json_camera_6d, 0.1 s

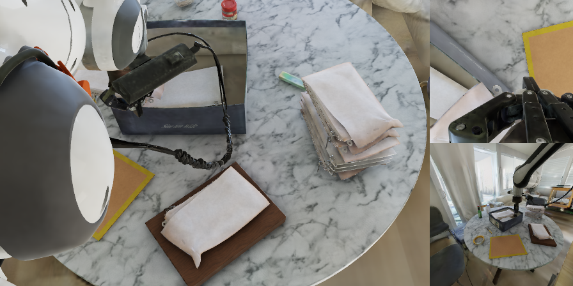R -155 -67 886, 1 58 82, -76 54 -37, 1. Camera 869, -9 -55 -83
{"arm": {"position": [-0.155, -0.067, 0.886], "rotation": [0.652, 0.615, -0.444, -0.759, 0.537, -0.370], "gripper": 0.001}}

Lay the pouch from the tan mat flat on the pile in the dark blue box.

{"arm": {"position": [-0.122, -0.091, 0.899], "rotation": [0.712, 0.549, -0.438, -0.702, 0.586, -0.405], "gripper": 0.000}}
